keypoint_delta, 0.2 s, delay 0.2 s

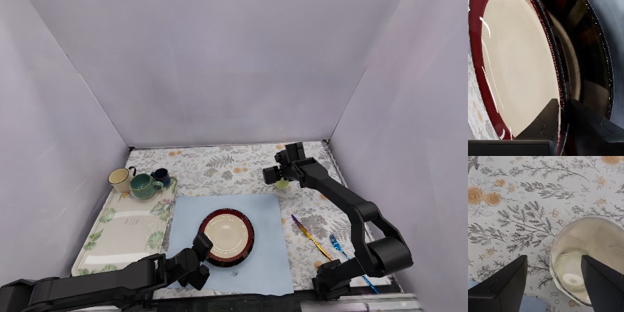R 184 654 480, -16 77 62, 97 0 26, 39. L -111 738 187, 51 70 50, -50 72 -48, 5. Camera 797, -1 75 66, 100 2 0

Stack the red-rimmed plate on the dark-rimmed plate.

R500500500496500499504500501 L499515500502496501497503496
